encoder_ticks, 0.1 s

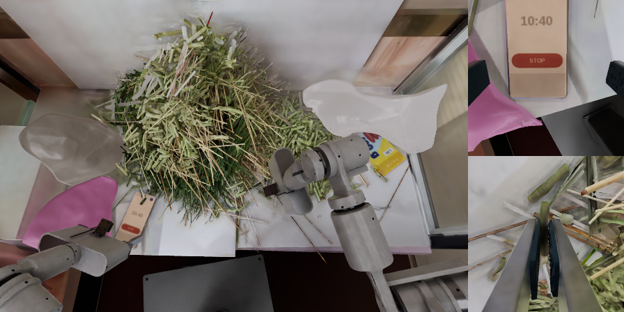R joints -62 76 77 -78 21 98 -89, 471 -331 47, 8 4 -100, 99 14 8, 6. L joints -99 -107 137 -94 11 96 -18, 423 133 75, 26 -14 -96, -46 -89 0, 94. Torso joints 283. Base. Camera 332 -197 776, 35 -3 -94, -16 -99 -3
1339,2908,2928,1162,2283,3159,1040,6,921,829,3608,977,2170,3146,1841,94,283,0,0,2048

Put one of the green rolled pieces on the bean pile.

1380,2898,3038,1236,2283,3090,1145,0,921,829,3608,977,2170,3146,1841,94,283,0,0,2048
